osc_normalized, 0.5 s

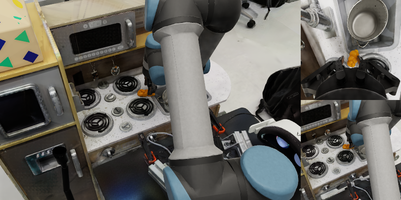R 689 -36 42, 20 2 -98, -97 16 -19, 48. Camera -175 344 923, 64 -29 -71, -41 -91 0

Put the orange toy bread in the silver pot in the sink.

[0.007, 0.001, 0.002, -0.002, 0.008, 0.006, -0.12]
